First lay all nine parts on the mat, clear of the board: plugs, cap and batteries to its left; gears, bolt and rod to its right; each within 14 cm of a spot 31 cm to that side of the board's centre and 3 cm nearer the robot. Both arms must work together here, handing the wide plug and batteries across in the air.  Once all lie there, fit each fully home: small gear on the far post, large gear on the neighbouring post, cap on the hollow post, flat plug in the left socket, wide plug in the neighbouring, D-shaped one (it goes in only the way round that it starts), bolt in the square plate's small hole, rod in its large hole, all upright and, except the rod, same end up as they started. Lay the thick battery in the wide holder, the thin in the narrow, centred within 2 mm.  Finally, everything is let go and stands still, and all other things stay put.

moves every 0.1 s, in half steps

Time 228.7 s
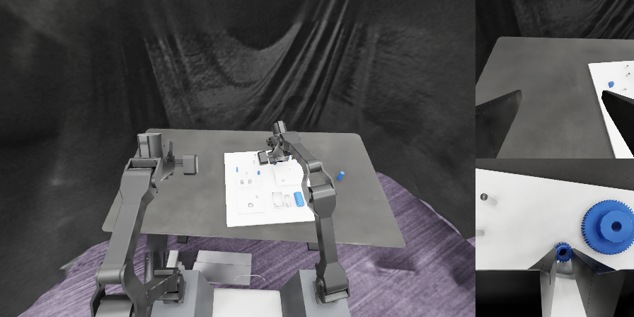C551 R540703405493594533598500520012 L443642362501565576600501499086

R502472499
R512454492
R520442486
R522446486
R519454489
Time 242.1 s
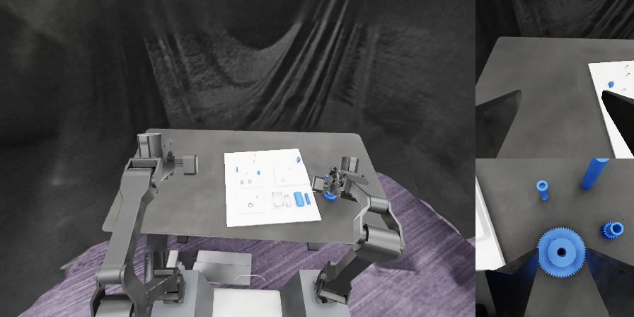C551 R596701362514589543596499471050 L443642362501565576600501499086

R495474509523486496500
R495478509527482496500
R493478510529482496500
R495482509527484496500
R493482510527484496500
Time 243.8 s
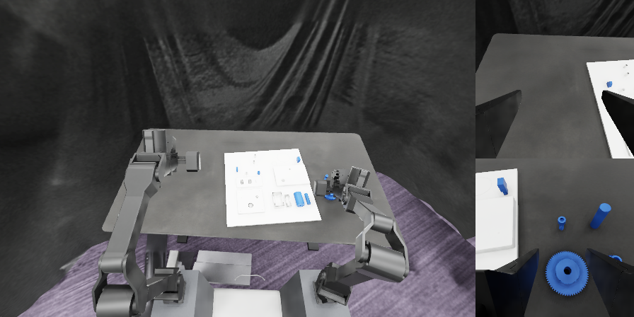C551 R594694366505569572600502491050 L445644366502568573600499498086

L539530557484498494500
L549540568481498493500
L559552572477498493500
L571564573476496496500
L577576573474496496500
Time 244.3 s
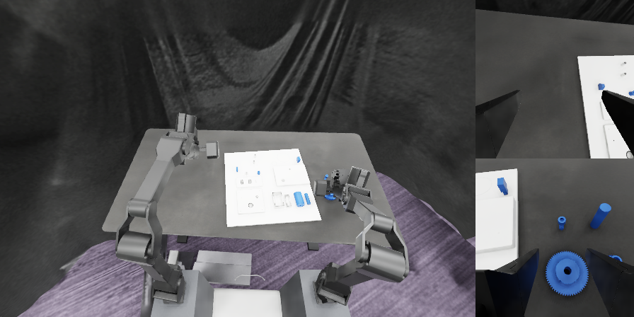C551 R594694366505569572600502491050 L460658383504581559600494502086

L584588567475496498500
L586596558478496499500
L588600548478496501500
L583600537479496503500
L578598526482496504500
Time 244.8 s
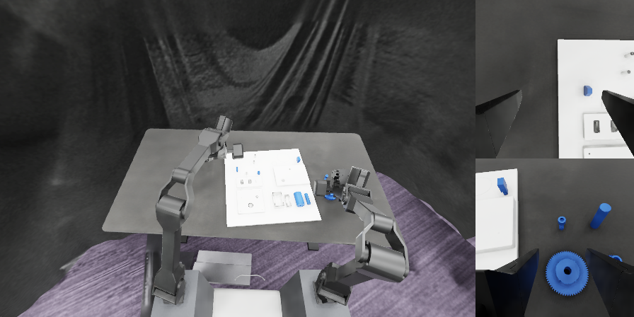C551 R594694366505569572600502491050 L481683395501591541600496506086

L567590518485496505500
L555576510487496506500
L539556504491498504500
L523534503
L508512503
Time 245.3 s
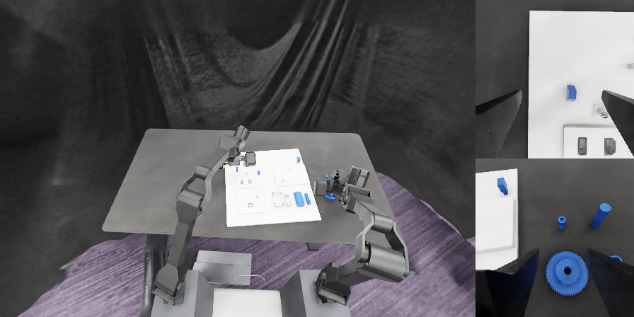C551 R594694366505569572600502491050 L491699396497594533600500508086

hold
hold
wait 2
L508498498501504502500
L519500494502510504500
L523502492501512502500
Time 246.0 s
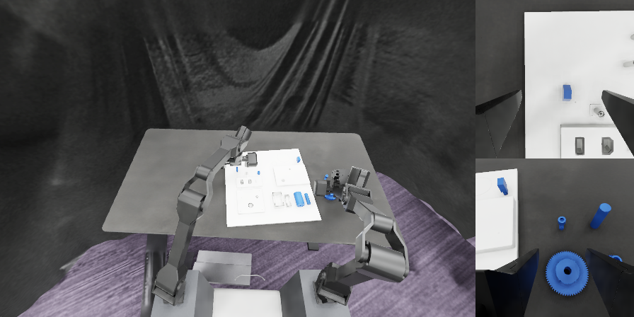C551 R594694366505569572600502491050 L494699396497594534600501504086

L513504494500508500500
L503502497
hold
hold
hold
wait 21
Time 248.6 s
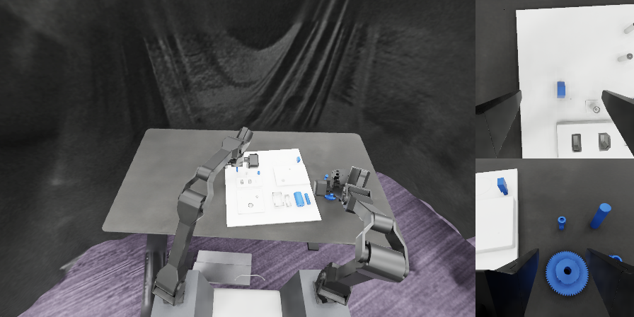C551 R594694366505569572600502491050 L495699395498594534600501502086

L502508504501500502460
L503520503501502502460
L500516504500502500460
L499516503500500500476
L499518503
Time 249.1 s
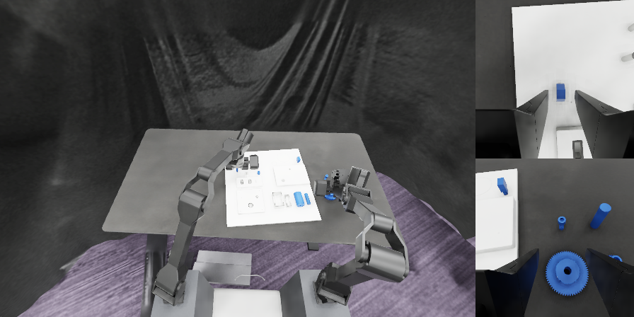C551 R594694366505569572600502491050 L495702396498594535600501501028

L501516502
L501510502
L501510502
L501508502498500501479
L500506500498500501479
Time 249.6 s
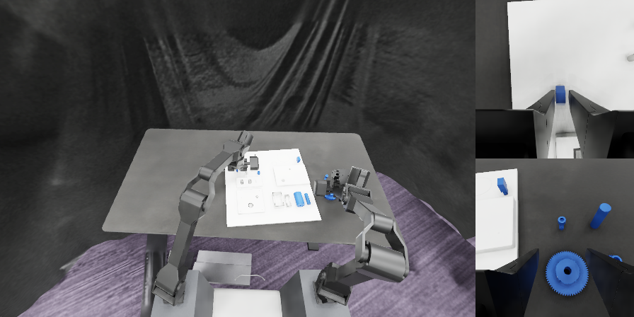C551 R594694366505569572600502491050 L495705396498594534600502501010

L498502501500500500491
hold
hold
hold
L500488500
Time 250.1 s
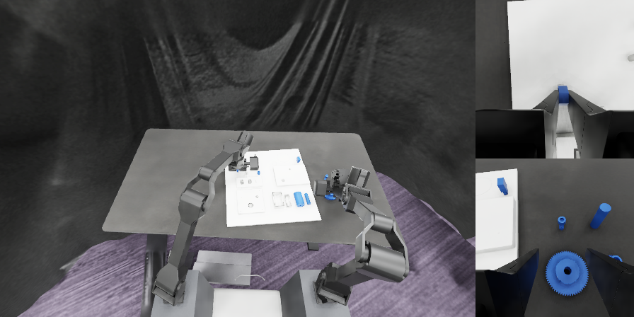C551 R594694366505569572600502491050 L495705396498594534600502501007

L500476500
L495466498
L489462496
L490478498
L497492499
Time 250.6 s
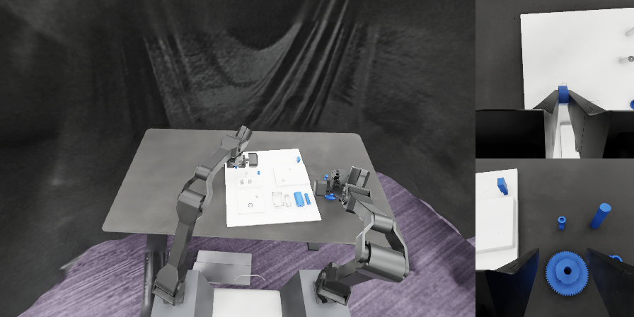C551 R594694366505569572600502491050 L493698396498594534600502501007

hold
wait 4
L491500500
L471502500
L444502497
L415506493498498501500
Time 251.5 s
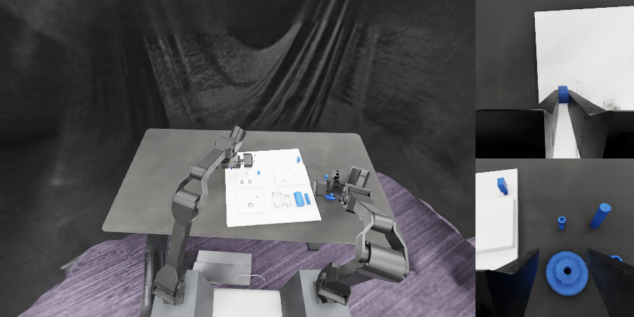C551 R594694366505569572600502491050 L486699395498594534600502501007

L398510483498496501500
L389510474
L387514464500496500500
L393516454
L405518451501496502500
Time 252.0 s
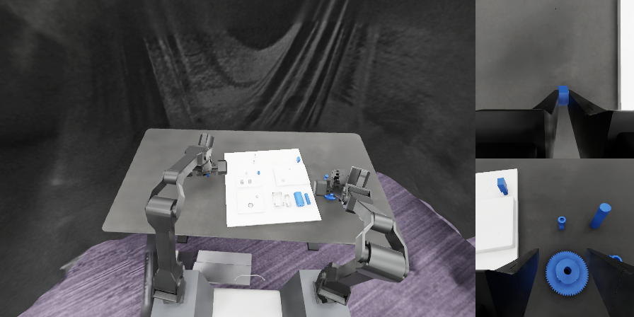C551 R594694366505569572600502491050 L458702386497594533600502505007

L423516452
L442514459
L464508475
L487502491
hold
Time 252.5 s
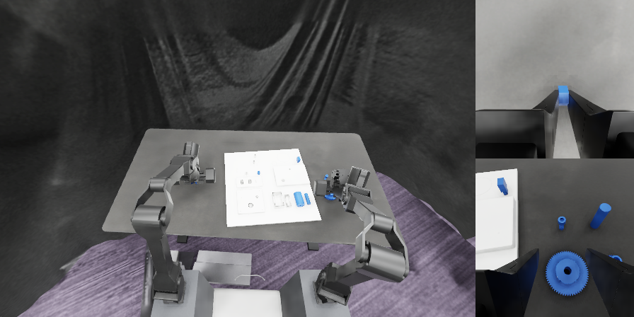C551 R594694366505569572600502491050 L448704379496594533600502506007

hold
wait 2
L500506500
L498516501
L498518501
L500516500
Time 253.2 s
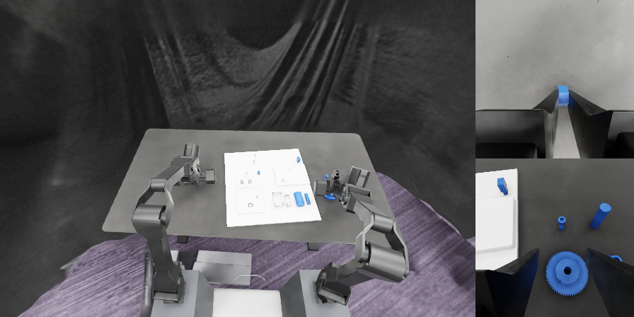C551 R594694366505569572600502491050 L448705379496594534600502506007

L500506500500498500520
L500502500500498500520
L500502500500500500514
hold
hold
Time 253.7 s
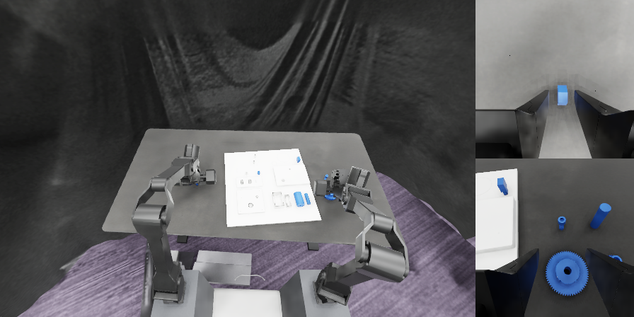C551 R594694366505569572600502491050 L448706379496594534600502506027

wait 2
L502476499
L502454499
L514438502
L523438503
L519462502
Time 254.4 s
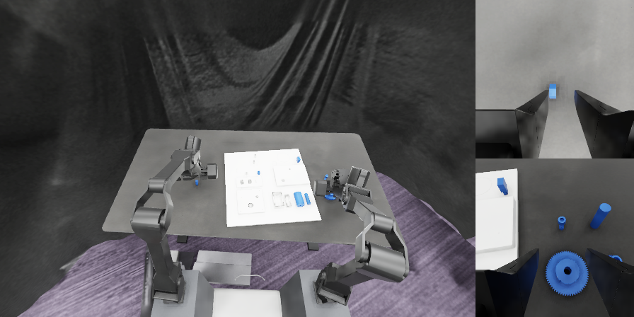C551 R594694366505569572600502491050 L452695380497594534600502506027

L504488500
hold
hold
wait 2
L510500507500502500500
L533498520502510499500
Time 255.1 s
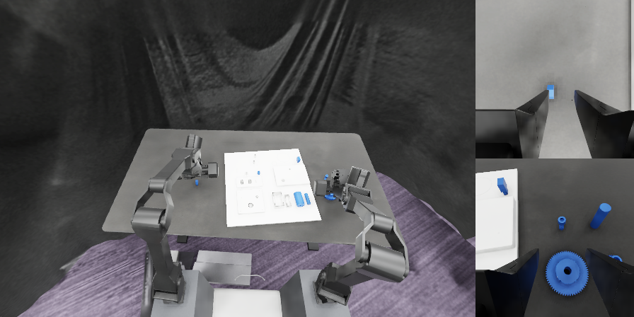C551 R594694366505569572600502491050 L452695380497594534600502506027

L571496536502522499500
L609496547504532498500
L636500548504538498500
L658504542504542500500
L669508528504546500500
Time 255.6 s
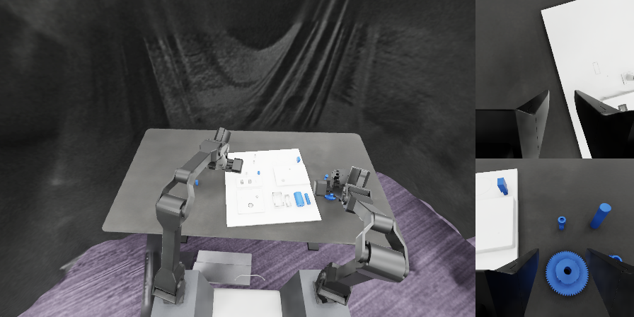C551 R594694366505569572600502491050 L484696391508593536597502475027

L671512514504544498500
L661514501504542498500
L639514492504534498500
L606512487502526499500
L566508490500516500500
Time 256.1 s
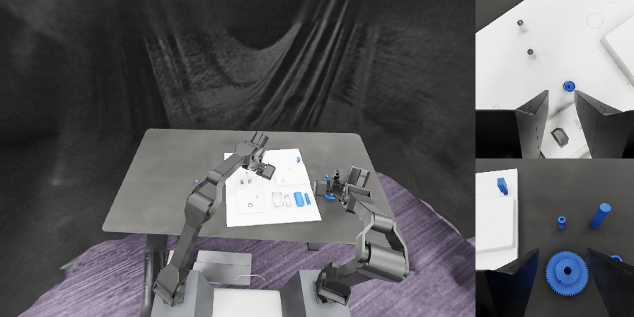C551 R594694366505569572600502491050 L518700390519592533585502447027

L524502495500508500500
hold
hold
hold
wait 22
L502510504
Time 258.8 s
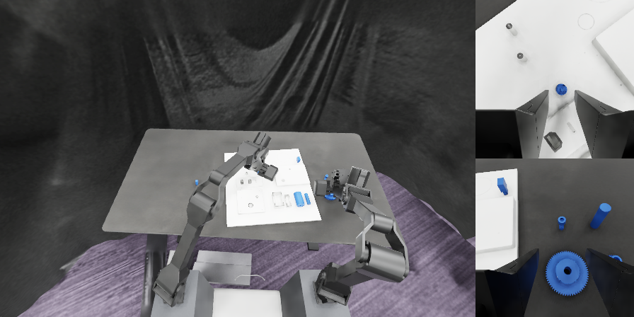C551 R594694366505569572600502491050 L519700389520592533584502445027

L503520507502500499500
L505522506
L504524505
L503518503
L503516503
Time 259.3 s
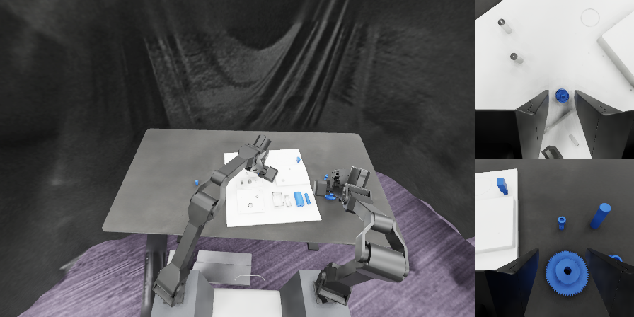C551 R594694366505569572600502491050 L520705391520592534584502445027

L503510501499500498480
L502504499499500498480
L500500500500500500492
hold
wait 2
L498486501
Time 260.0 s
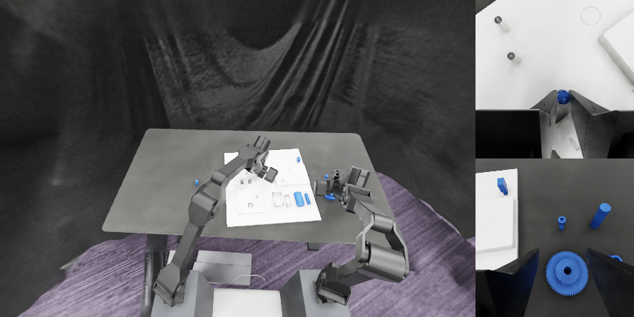C551 R594694366505569572600502491050 L520706391521592533584501445010

L498470501
L488454497
L475442494
L474448492
L480456494
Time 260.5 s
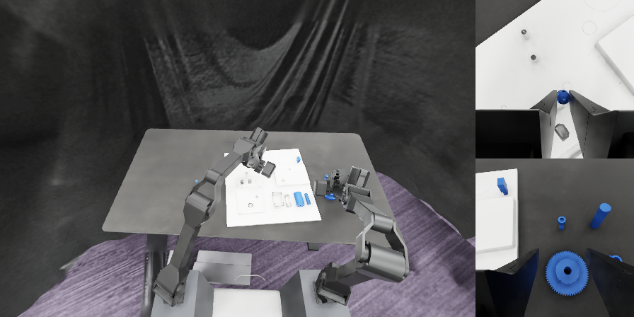C551 R594694366505569572600502491050 L516695390521592534584501446010

L489476496
L497492499
hold
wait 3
L494502501500498500500
L472506506500494500500
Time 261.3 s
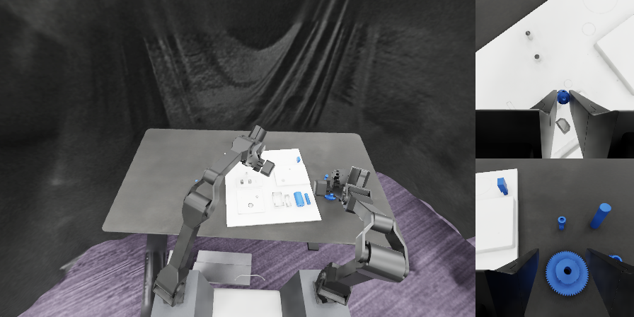C551 R594694366505569572600502491050 L514693390521592534584501446010

L442512509500488500500
L416516508500482500500
L396524503498478501500
L384528496498476501500
L375530487500474500500
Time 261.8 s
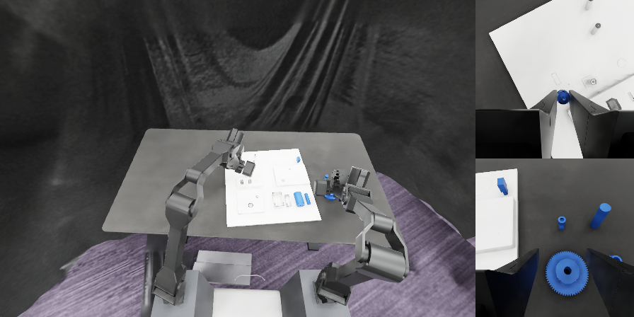C551 R594694366505569572600502491050 L491697390515592536592501461010

L376532475500474500500
L383532465500476500500
L396532460500478500500
L413528458498480501500
L438522465498486501500
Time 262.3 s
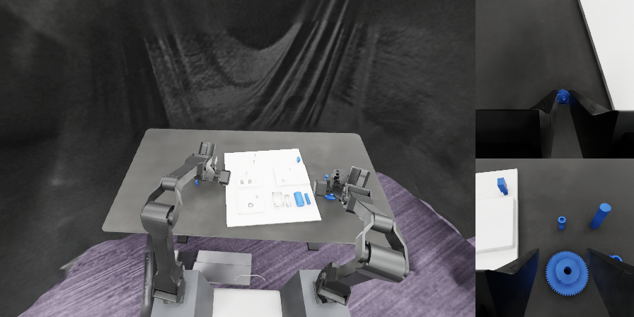C551 R594694366505569572600502491050 L465704381508592538598500479010

L461514478500492500500
L485504491
L497500497
hold
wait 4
L500508500
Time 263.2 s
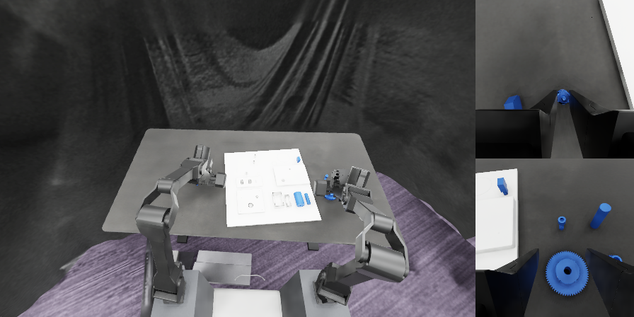C551 R594694366505569572600502491050 L462705379507592538598501482010

L500516500
L500516500
L500514500
L500506500501500502521
L500504500500500500521
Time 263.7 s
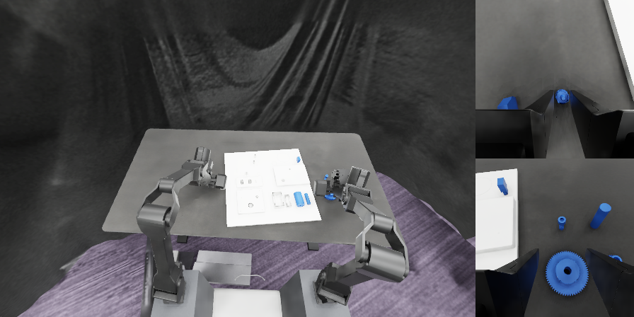C551 R594694366505569572600502491050 L462708379507592539598501481025

L500502500500500500514
hold
hold
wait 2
L499478498
L499456498
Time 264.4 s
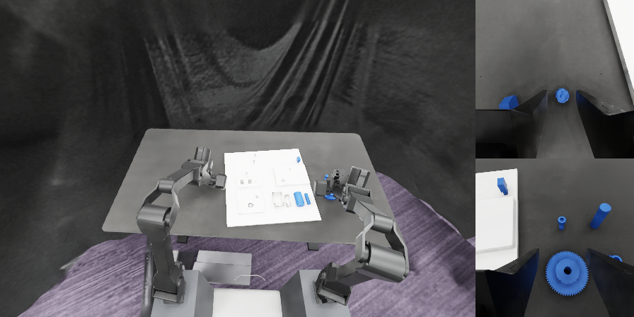C551 R594694366505569572600502491050 L462706379506592538598501482030

L502448499495486498500
L503454497489472496500
L505462496485464496500
L506470493485464496500
L504472494485464496500
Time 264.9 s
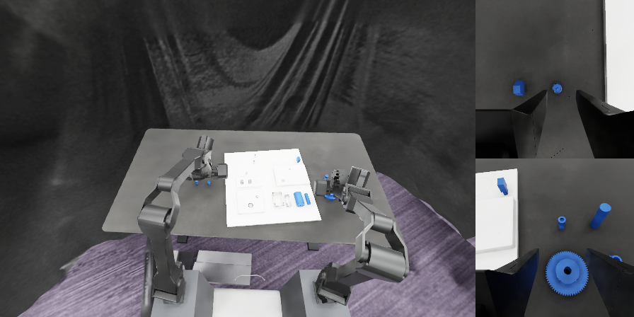C551 R594694366505569572600502491050 L463696379501595531600498502030

L505474496485464496500
L505472496486464498500
L504472494486464498500
L506472493485466496500
L505474496485466496500
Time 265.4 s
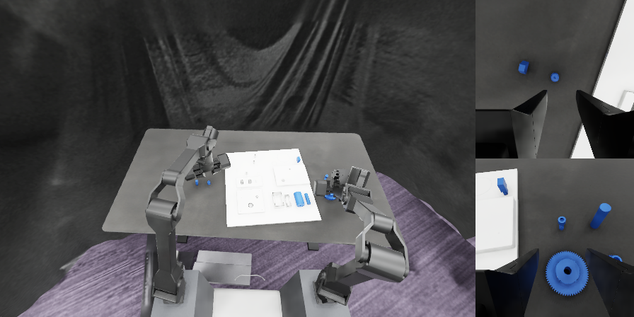C551 R594694366505569572600502491050 L464689378495598517593499536030

L505478496488470497500
L505482496490476498500
L504490498495488498500
L502496499
hold
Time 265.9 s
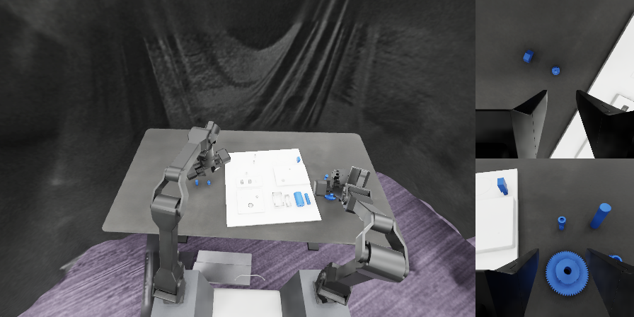C551 R594694366505569572600502491050 L465686378494599510587500549030

hold
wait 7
R495498518504496498500
R478498563512492497500
R448494616522488495500
R416496648528486494500
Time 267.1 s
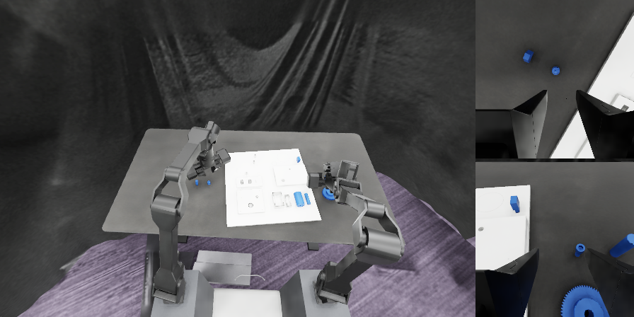C551 R587694381502562578600500498050 L465686378494599510587500549030

R395502647529484496500
R395508621526484499500
R424508574516490501500
R468504530507496501500
R496500506
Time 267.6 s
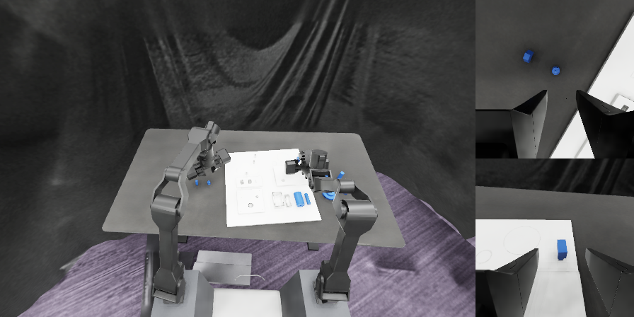C551 R569697402495550587600499507050 L465686378494599510587500549030

hold
hold
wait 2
R499510507500496500480
R499520512500494500480
R498518510500494500492
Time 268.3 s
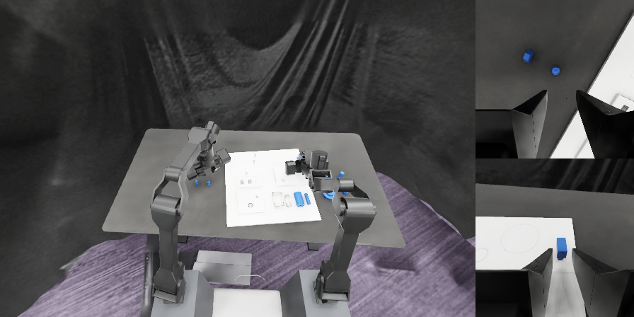C551 R569699403493550586600499508020 L465686378494599510587500549030

R498514510500496500509
R501516511
R501516511500498500500
R499514512
R501512511
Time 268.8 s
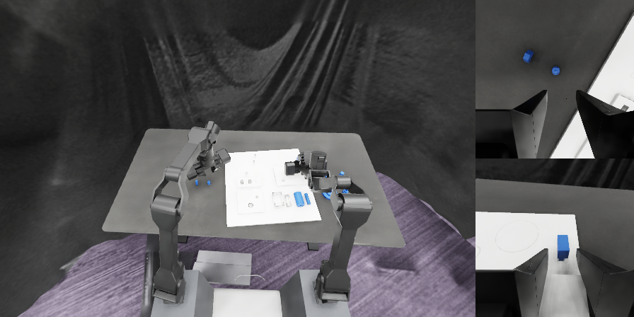C551 R569703405491550586599500511030 L465686378494599510587500549030

R499508507
R499504503500500500477
R500500500500500500477
R500498500500500500490
hold
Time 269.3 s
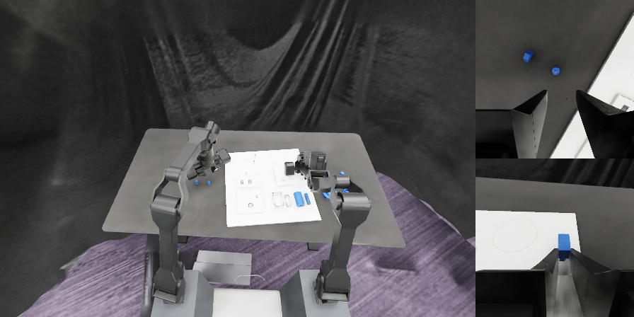C551 R569704406491550586599500511009 L465686378494599510587500549030

hold
hold
R500486500
R500476500
R495466498
R489464496
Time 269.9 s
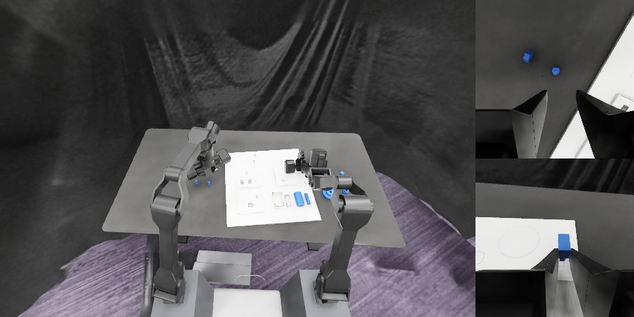C551 R569700405491550586599500511009 L465686378494599510587500549030

R492478497
R497492499
hold
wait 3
R487500500502498499500
R447500500504492498500
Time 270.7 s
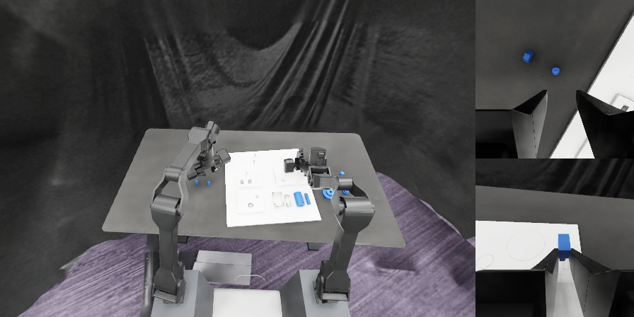C551 R566697405490550586599499512009 L465686378494599510587500549030

R396496495508486498500
R348494484511480499500
R314492468513476500500
R296490448516472501500
R287488424518470505500
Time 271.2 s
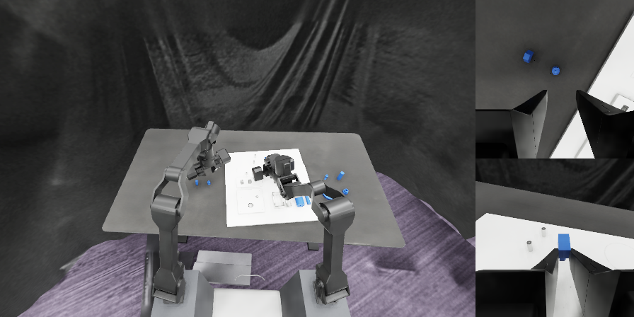C551 R524695397472540587595496532009 L465686378494599510587500549030

R295484402517468508500
R313486390516470510500
R340486386514474511500
R372486393509478511500
R410490414506484508500
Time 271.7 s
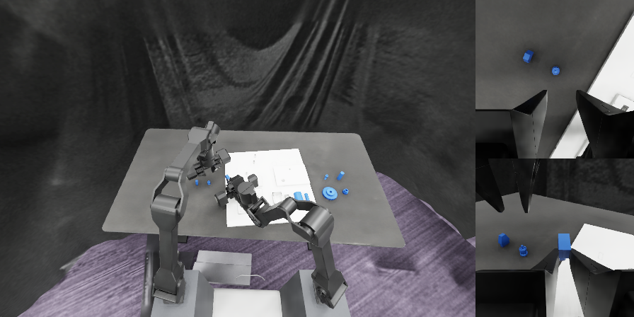C551 R485692373451527583586498552009 L465686378494599510587500549030

R449494446504490505500
R482496480
hold
hold
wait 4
L518496492500498500500
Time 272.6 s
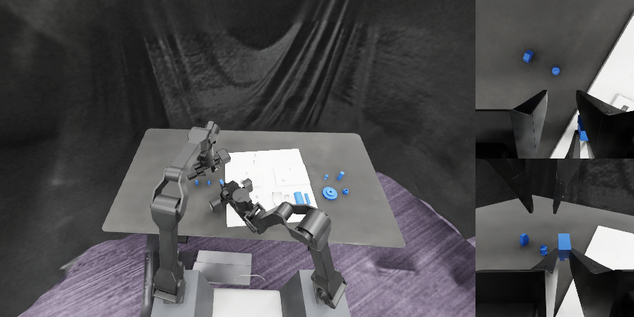C551 R479691366447524581583499555009 L465686378494599510587500549030

L552488470497492497500
L581482450494486496500
L569482453494488496500
L533490476497494499500
L505498496
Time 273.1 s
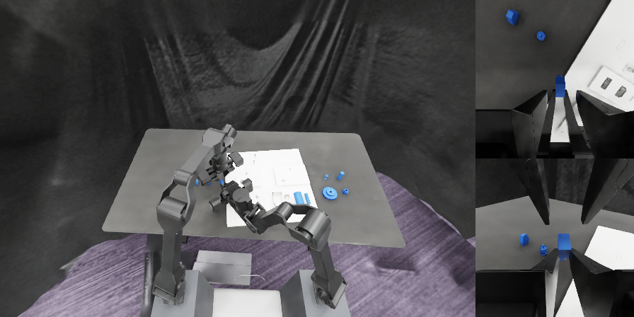C551 R479691367447524581583499555009 L478683370495600506584501555030

hold
hold
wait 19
L498504501
L498510501
L499512503
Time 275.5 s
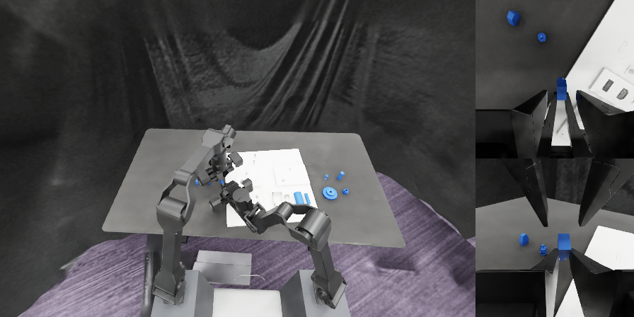C551 R479691367447524581583499555009 L477684370495600507583501555030

L499510503
L497508503
L498506501
L498506501
L500508500
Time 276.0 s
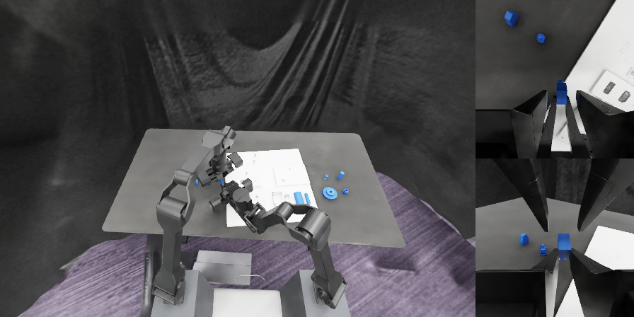C551 R479691367447524581583499555009 L477686371495600507583500555030

L498510501
L498510501
L500510500
L498508501
L498506501
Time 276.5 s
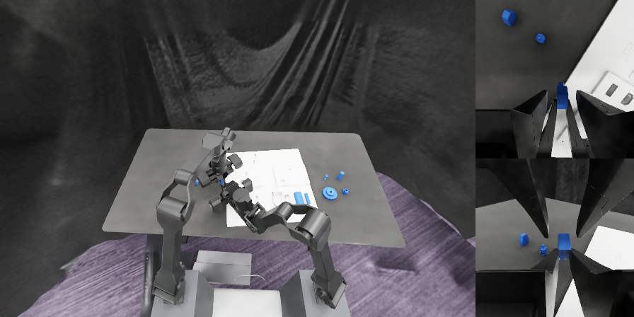C551 R479691367447524581583499555009 L477688371495600507583501555030

L500508500
L500510500
L500506500
L500504500501500502476
L500500500501500502476
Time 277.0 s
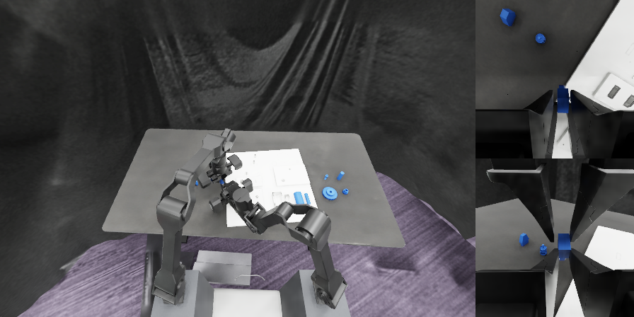C551 R479691367447524581583499555009 L477689371494600507583501555013

L500500500500500500489
hold
hold
hold
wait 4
R500500500500500500523
